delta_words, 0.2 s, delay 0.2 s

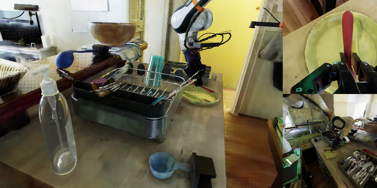R 281 309 762, 26 87 -43, -82 -3 -56, 15. Camera 373, 1 44 90, 100 -3 0

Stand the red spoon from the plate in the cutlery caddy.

R right 8 up 38 near 3 tipaway 1 cw 1 tipright 2 close 14
